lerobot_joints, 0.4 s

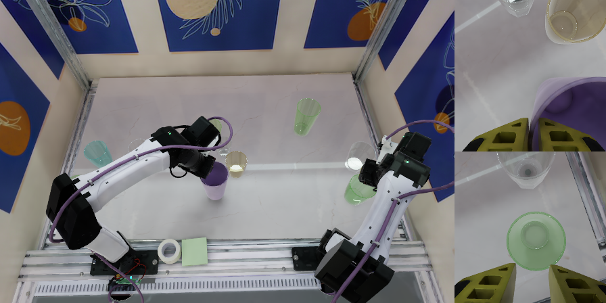R joints -38 57 58 -66 -6 -13, 185 -427 178, 39 -16 -90, -38 -92 0, 25. L joints -47 89 76 -58 -4 -15, 242 60 154, 26 -19 -95, -51 -86 3, 6. Camera -177 -15 948, 51 0 -86, -2 -100 -2
{"right_j1.pos": -38.0, "right_j2.pos": 56.8, "right_j3.pos": 57.5, "right_j4.pos": -65.9, "right_j5.pos": -6.4, "right_j6.pos": -13.5, "right_grip.pos": 26, "left_j1.pos": -46.9, "left_j2.pos": 88.6, "left_j3.pos": 76.1, "left_j4.pos": -58.5, "left_j5.pos": -3.6, "left_j6.pos": -15.0, "left_grip.pos": 6}

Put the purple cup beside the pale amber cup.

{"right_j1.pos": -51.1, "right_j2.pos": 61.3, "right_j3.pos": 58.6, "right_j4.pos": -68.2, "right_j5.pos": -13.7, "right_j6.pos": -28.2, "right_grip.pos": 26, "left_j1.pos": -48.9, "left_j2.pos": 90.6, "left_j3.pos": 78.7, "left_j4.pos": -56.6, "left_j5.pos": -5.3, "left_j6.pos": -17.1, "left_grip.pos": 0}
